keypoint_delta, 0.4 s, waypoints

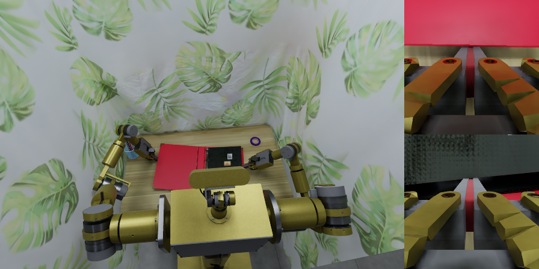R 230 1248 623, -62 78 11, 17 0 99, 0. L -335 1288 705, 37 93 -1, -4 1 -100, 0. Camera 1306, -2 82 57, 100 3 0

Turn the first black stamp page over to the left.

R487464500499500501499499501 L500500500500500500500500500
